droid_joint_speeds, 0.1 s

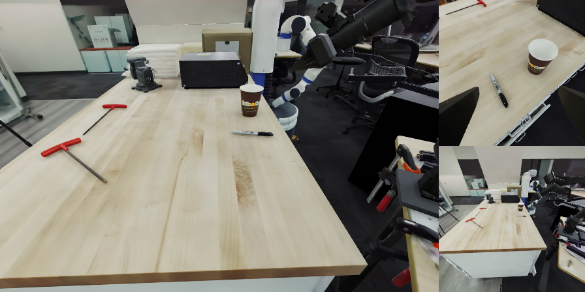R joints -3 72 68 -35 0 0, 373 -23 225, 78 -5 -63, -6 -100 1, 86. Camera 255 547 334, 46 -69 -56, -84 -55 -1

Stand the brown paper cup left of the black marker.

[-0.10, 0.08, -0.15, 0.28, -0.02, -0.01, 0.00]
